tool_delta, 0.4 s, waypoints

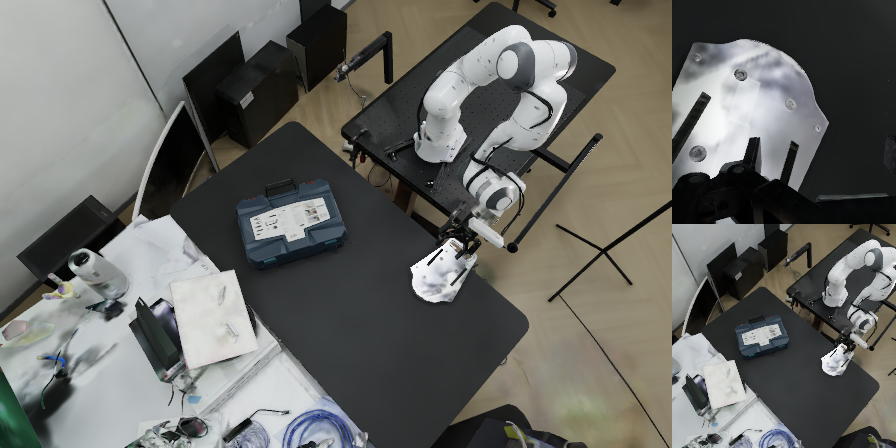R 389 1399 601, -58 68 -45, -81 -46 35, 84. Camera 1520, 0 89 45, 100 0 0

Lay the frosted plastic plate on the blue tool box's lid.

R441426414495525449501
